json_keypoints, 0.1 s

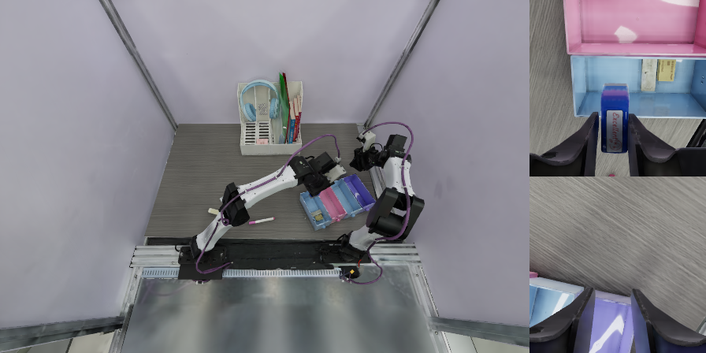R 368 -372 167, 63 43 -64, 55 -84 -2, 29. L 229 -184 164, 18 -49 -85, -93 -37 2, 20. Camera -167 10 966, 50 2 -86, 0 -100 -3
{"right": {"points": [291.7, -424.1, 244.4, 354.3, -351.8, 167.9, 381.3, -392.8, 167.0]}, "left": {"points": [207.0, -125.5, 266.6, 210.1, -191.4, 164.3, 247.2, -176.6, 163.7]}}

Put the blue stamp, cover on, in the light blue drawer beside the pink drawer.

{"right": {"points": [295.0, -428.2, 242.4, 363.9, -358.4, 169.0, 388.4, -400.3, 168.4]}, "left": {"points": [204.0, -131.1, 252.1, 215.4, -191.6, 148.6, 234.1, -184.5, 148.4]}}
